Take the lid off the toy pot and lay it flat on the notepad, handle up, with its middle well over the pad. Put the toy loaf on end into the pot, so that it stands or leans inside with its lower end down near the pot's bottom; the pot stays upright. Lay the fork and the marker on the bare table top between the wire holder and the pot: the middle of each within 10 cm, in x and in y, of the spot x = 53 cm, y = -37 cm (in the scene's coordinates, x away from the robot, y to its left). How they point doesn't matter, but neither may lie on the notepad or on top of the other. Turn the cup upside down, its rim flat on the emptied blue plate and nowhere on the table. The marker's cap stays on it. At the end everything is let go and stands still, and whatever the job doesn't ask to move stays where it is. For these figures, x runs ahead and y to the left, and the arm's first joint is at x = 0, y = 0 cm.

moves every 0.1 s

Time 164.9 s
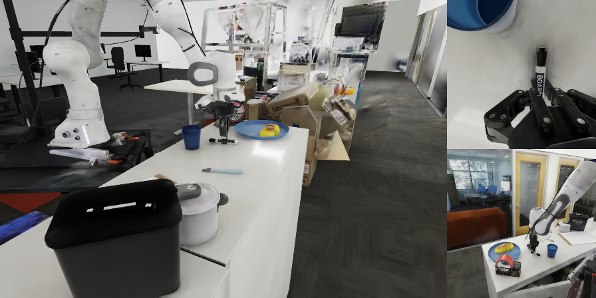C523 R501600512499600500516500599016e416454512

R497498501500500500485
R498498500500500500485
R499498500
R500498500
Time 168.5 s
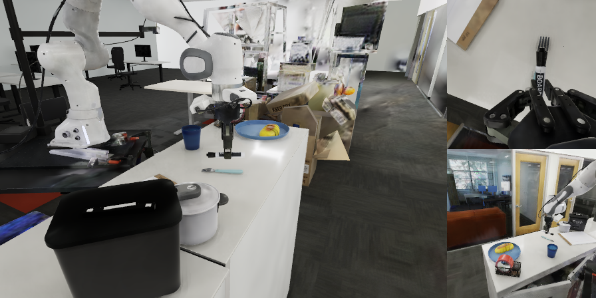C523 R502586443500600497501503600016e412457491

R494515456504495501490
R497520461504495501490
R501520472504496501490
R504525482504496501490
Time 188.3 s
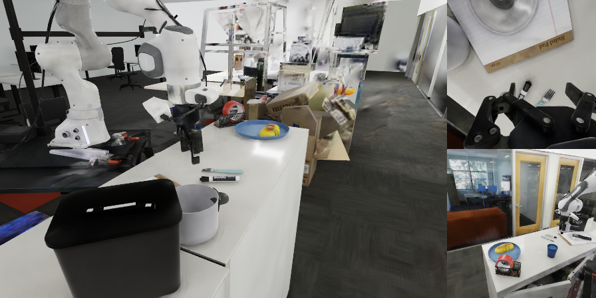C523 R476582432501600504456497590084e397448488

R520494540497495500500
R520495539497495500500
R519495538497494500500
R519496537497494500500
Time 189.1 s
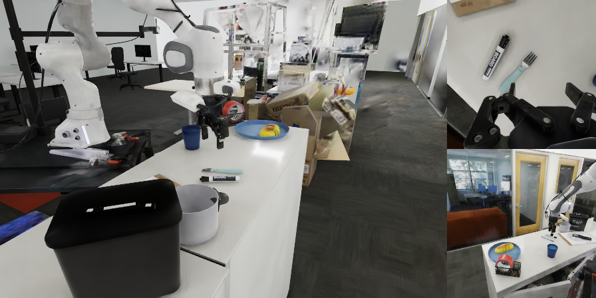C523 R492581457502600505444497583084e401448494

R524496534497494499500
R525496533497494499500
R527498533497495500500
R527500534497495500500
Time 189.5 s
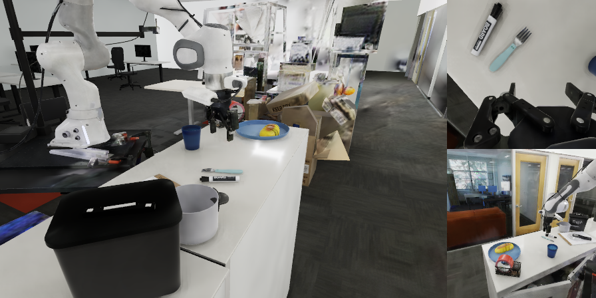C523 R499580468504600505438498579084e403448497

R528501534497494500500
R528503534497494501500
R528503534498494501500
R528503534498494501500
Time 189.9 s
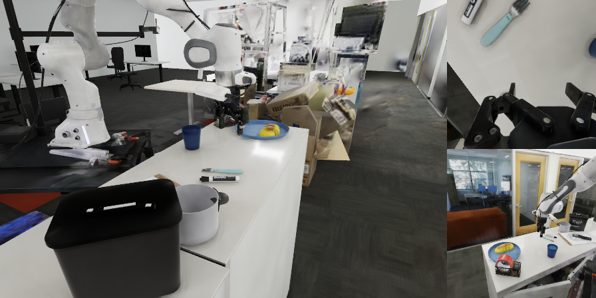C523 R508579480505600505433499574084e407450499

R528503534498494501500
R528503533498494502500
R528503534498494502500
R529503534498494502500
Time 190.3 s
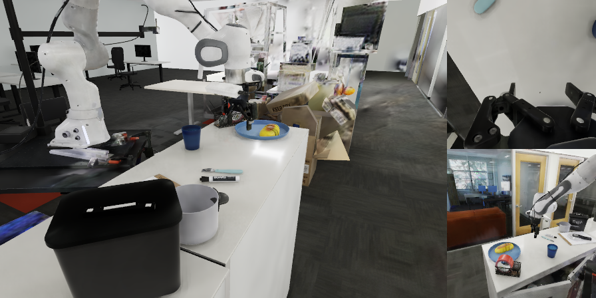C523 R516579491505600506428499569084e411452500

R529503534498494501500
R529503534498494501500
R529503534497494501500
R529504534497495502500
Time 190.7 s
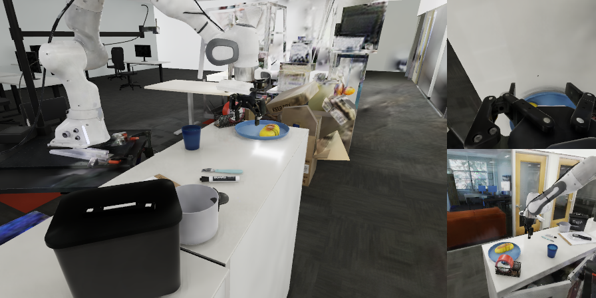C523 R524578502505600507423499564084e416456502

R529504535497495502500
R530504535498494501500
R531504534498494501500
R531504534498494501500
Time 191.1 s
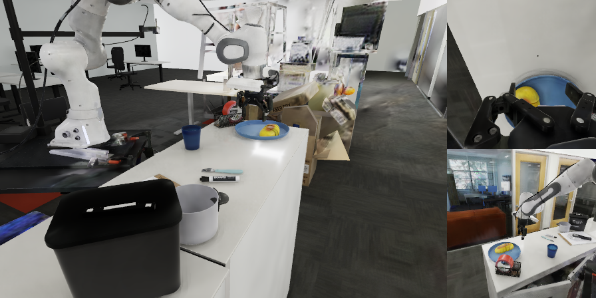C523 R532578514505600508419499558084e421460505

R531505534497494501500
R531505535497494501500
R531505535497494501500
R532505535497494501500
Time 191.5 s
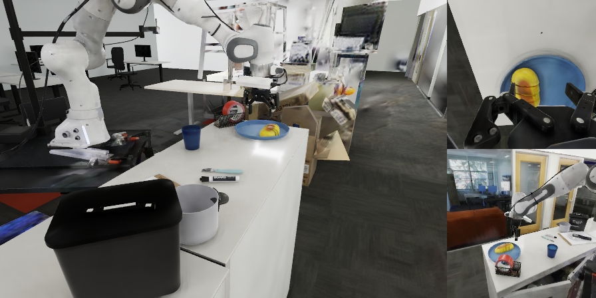C523 R540577525504600509415499552084e427466508

R533505535497495501500
R533505535497495500500
R531506533497495500500
R525506524497496500500
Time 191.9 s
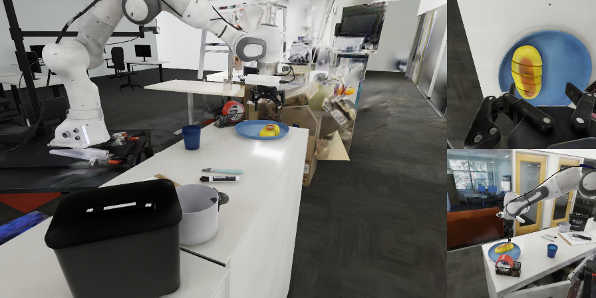C523 R548577536504599510412499547084e433473512

R522506520497497501500
R519506516497497501500
R518505514497497500500
R516505513496497500500
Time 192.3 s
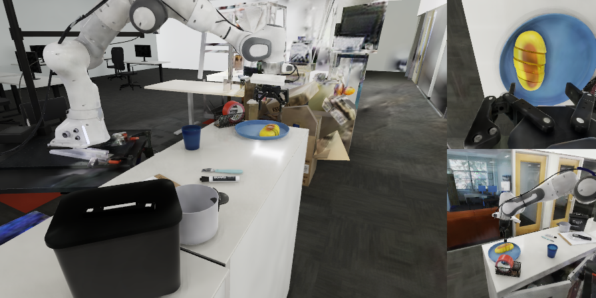C523 R553577541503599510411498545084e436479515

R512505509496497500500
R510505508496497500500
R509505507496498500500
R508505507496497500500
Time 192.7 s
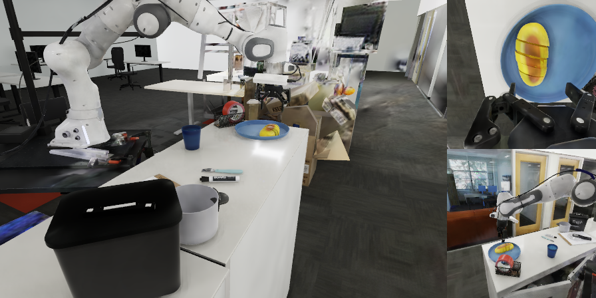C523 R555577544503599510410498544084e438482517

R508505507496497500500
R508505508496497500500
R507505506496497500500
R505505503496497500500
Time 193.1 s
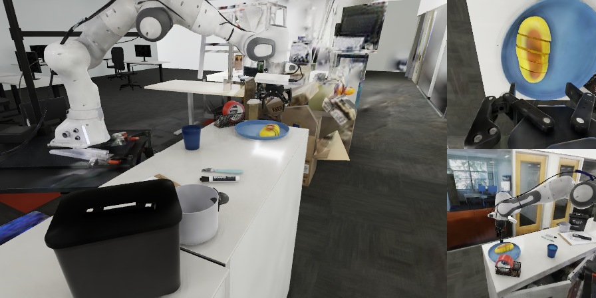C523 R557577546503599511410498543084e439485518

R504505501496498500500
R502505500496498500500
R502505499496498500500
R501505500496498500500
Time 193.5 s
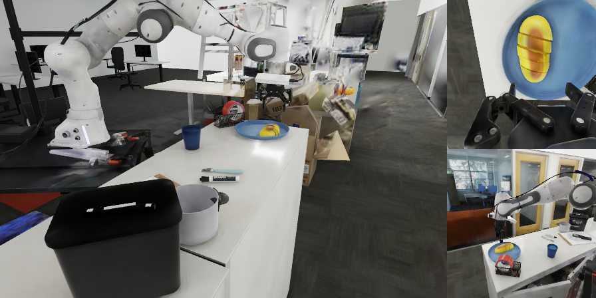C523 R557578546503599510410499543084e439486518

R501504500497498500500
R501503500
R501502499
R501500498
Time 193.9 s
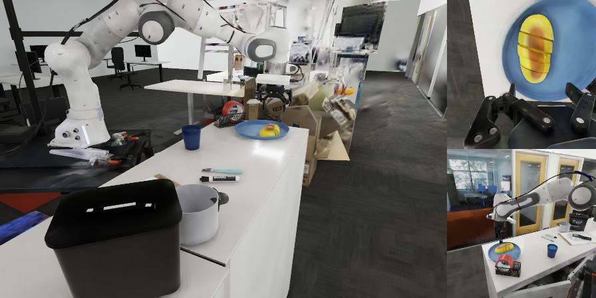C523 R558579547503600508409500541084e440487519

R500499498
hold
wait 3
R502509502
R505519503
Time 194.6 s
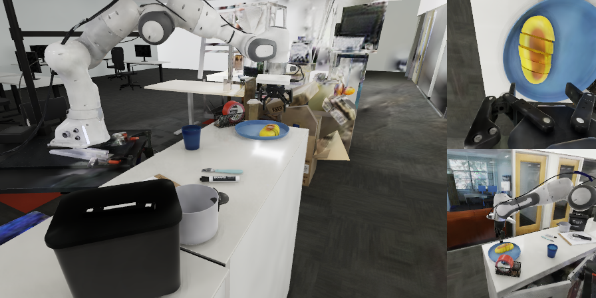C523 R558579546503600507409500541084e440488520

R505531504
R506540505500501500500
R506532504
R508529504
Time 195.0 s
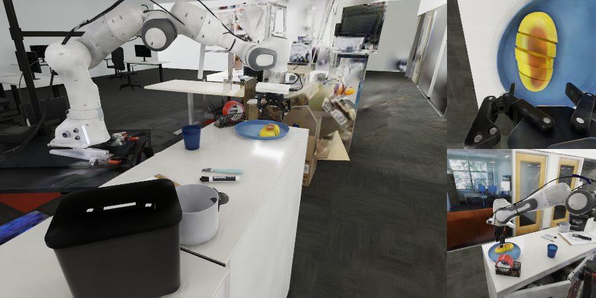C523 R557589547500600507409498541084e442493521

R508525503501501497500
R508518502501501497500
R507517502501501497500
R507516502500501497500
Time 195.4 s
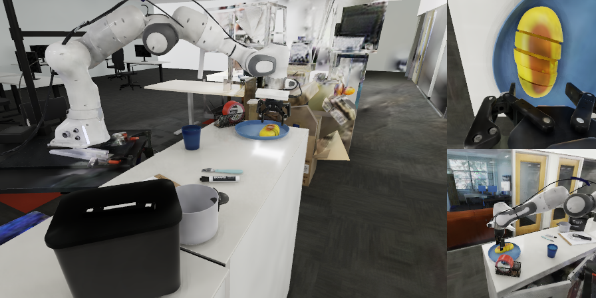C523 R557594547500600507409497541084e442496521

R507513502500501497500
R507513503500501497500
R507512503501501497500
R508512502501501497500
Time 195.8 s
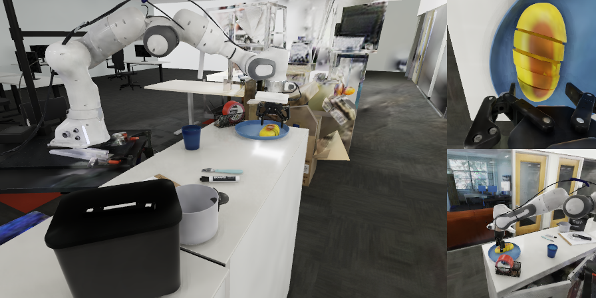C523 R557597548500600507409497541084e443498521

R508510502501502497500
R507510502501501497500
R507510502500501497500
R504506501500501497500
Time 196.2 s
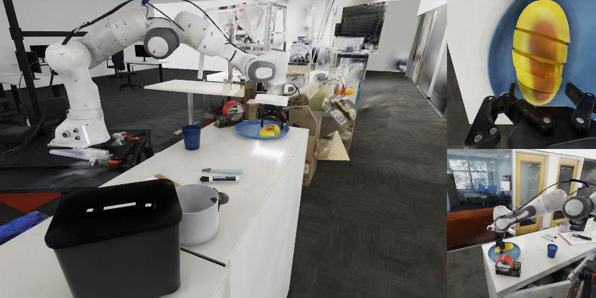C523 R557600548500600507409498541084e443499521

R503503501500501497500
R503501501501501497500
R502501501
hold
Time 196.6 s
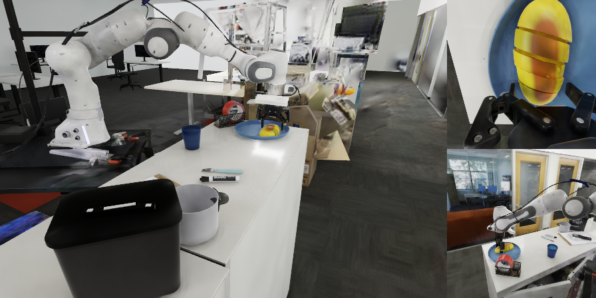C523 R557600548501600507409498541084e443499521

hold
R500502500500501498460
R500502500500501498460
R499501500500501499460
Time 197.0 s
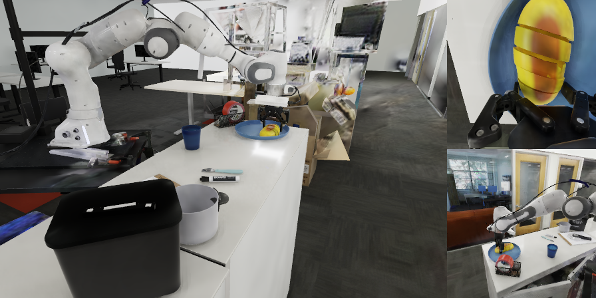C523 R558600548503600507409499541070e443499521

R499499499500502499460
R498500499500502500460
R498500499500502500460
R497500499500501501460
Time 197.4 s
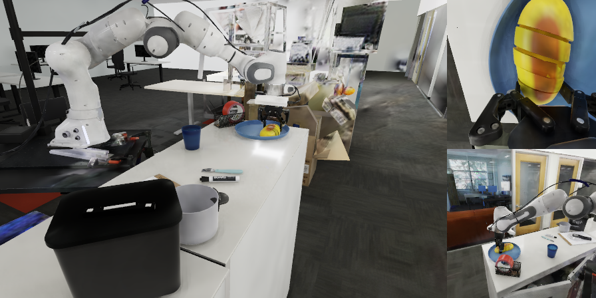C523 R558600548504600507409500542068e443498521

R497500499
R498500499
hold
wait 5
R499491499
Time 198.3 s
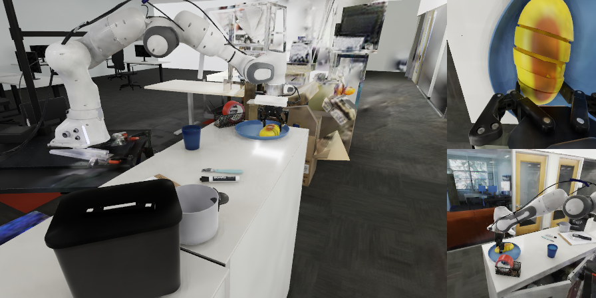C523 R558600548503600507409500542068e443498521

R499483500
R499470497500502500490
R499458495501504499490
R495453486502510499490
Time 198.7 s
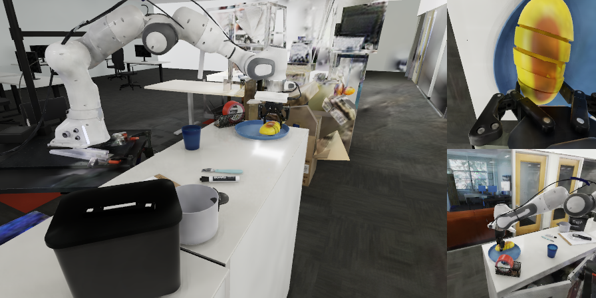C523 R558595546503600507410500545068e442494520

R490454479503514499490
R485461472504519499490
R482467469505522498490
R482473467505524496490
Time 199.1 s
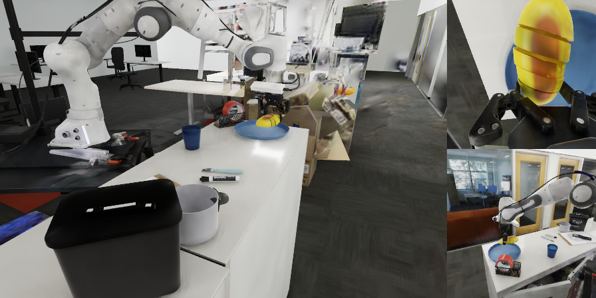C523 R555585536505600507420500560068e438483515

R482478465505525496490
R482480464504526495490
R483480463504527495490
R483480463504527494490
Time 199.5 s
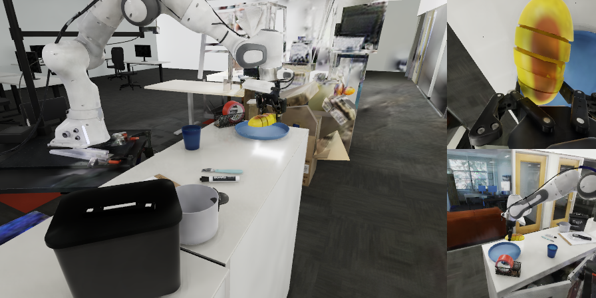C523 R550581524509599508438499578068e432473510

R484479464504527494490
R484479463503527494490
R485478463503527493490
R486478464503527493490
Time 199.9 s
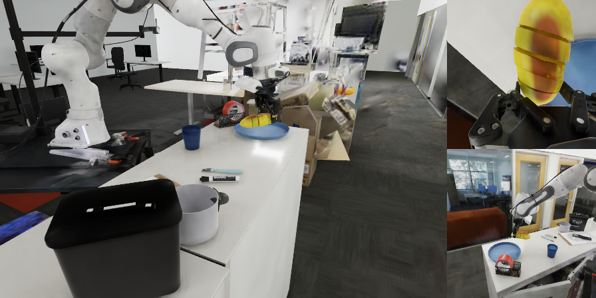C523 R545578511514599506461500592068e426465507

R487478464503527493490
R487478464502527493490
R488478463502527492490
R489477464501527492490
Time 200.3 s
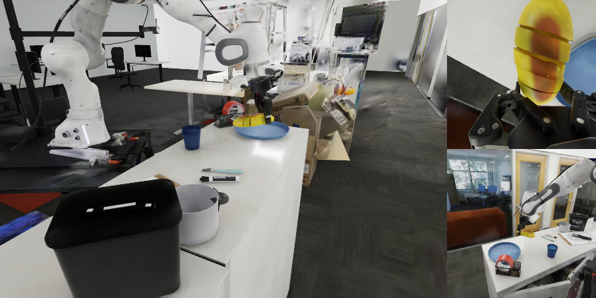C523 R540574498519598502487501599068e421459507

R490477464501526492490
R490477464501526492490
R491477464501526492490
R492478464500525491490
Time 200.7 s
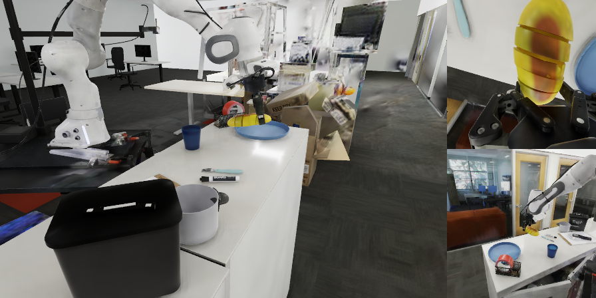C523 R535571484522597495514501599068e416454506

R493478465500524490490
R493478465499523490490
R493478465498523490490
R493478464497522490490
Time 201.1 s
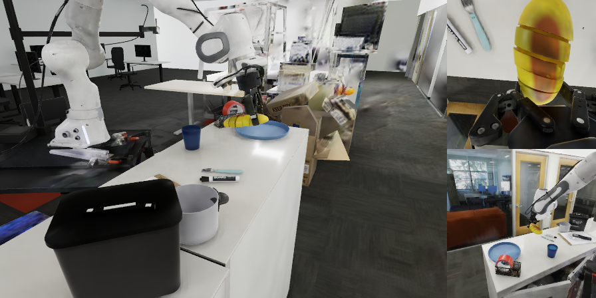C523 R530567472526596488538501592068e412451507

R493478464496521489490
R494478464495520489490
R494479464494520489490
R494478464493519489490
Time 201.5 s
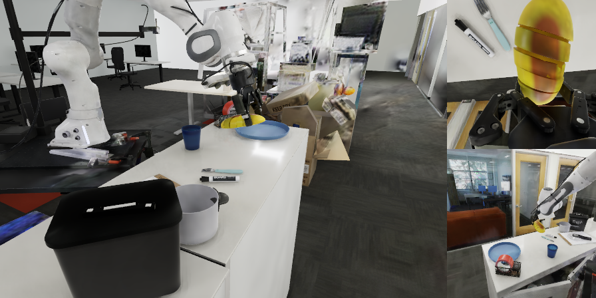C523 R525564458529593477558502581068e410449508

R495478464493518488490
R496478464493517488490
R496479464492517488490
R496479463491516488490
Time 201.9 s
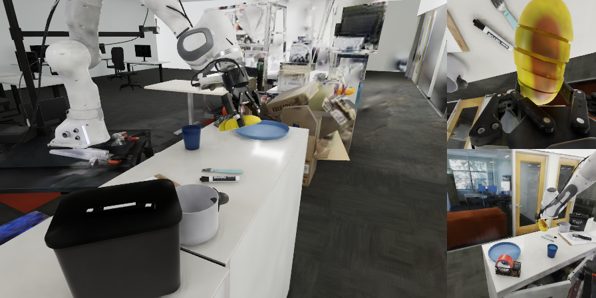C523 R520561445530588464574502568068e409448510

R498479464490515488490
R499480464489514489490
R501481463488513489490
R504482462487512489490
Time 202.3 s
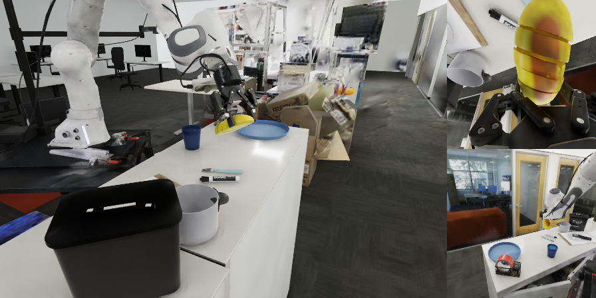C523 R513557432529581450585502553067e409448515

R506483461486511489490
R507483461485511490490
R508483460484510491490
R510481460483510491490
